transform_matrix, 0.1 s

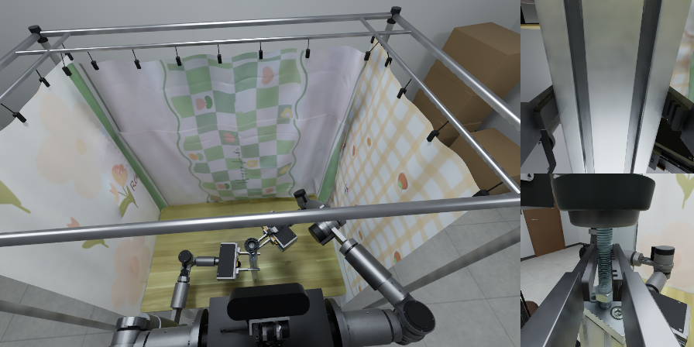R 305 36 361, -55 84 2, 84 55 0, 11. L 303 21 211, -9 -100 0, 100 -9 -1, 61. Camera -45 10 1294, 62 -3 -79, -8 -100 -2
right matrix: 0.013 0.838 -0.545 0.305 -0.015 0.545 0.838 0.036 1.000 -0.003 0.020 0.361; gripper: 0.011
left matrix: -0.008 0.996 -0.089 0.303 0.000 -0.089 -0.996 0.021 -1.000 -0.008 0.001 0.211; gripper: 0.061

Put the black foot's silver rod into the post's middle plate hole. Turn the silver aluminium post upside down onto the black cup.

right matrix: 0.008 0.925 -0.380 0.305 -0.015 0.380 0.925 0.037 1.000 -0.002 0.017 0.359; gripper: 0.000
left matrix: -0.010 0.997 -0.082 0.304 0.009 -0.082 -0.997 0.021 -1.000 -0.011 -0.008 0.208; gripper: 0.020
